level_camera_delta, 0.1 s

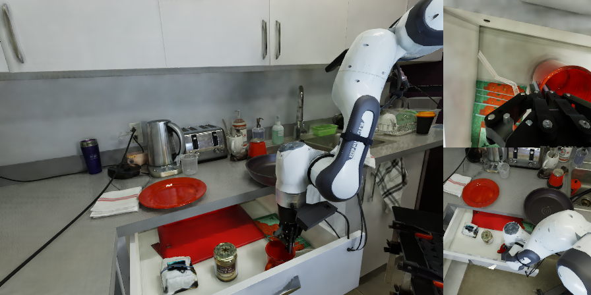R 185 503 576, 0 100 0, -84 0 -54, 8. Camera 568, -2 26 97, 100 7 0

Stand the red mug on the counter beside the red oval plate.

R501475500500500500492
